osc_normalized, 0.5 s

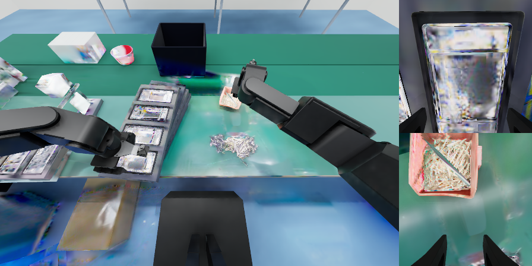R 636 -166 166, 39 -12 -91, -30 -95 -1, 34. L 350 262 170, 1 0 -100, -100 10 -1, 76. Base. Camera 217 23 573, 49 0 -87, 0 -100 0

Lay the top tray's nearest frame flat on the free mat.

[0.000, 0.000, 0.000, 0.000, 0.000, 0.000, 0.31, 0.003, -0.004, -0.037, 0.000, 0.000, 0.000, -0.52, 0.000, 0.000, 0.000]
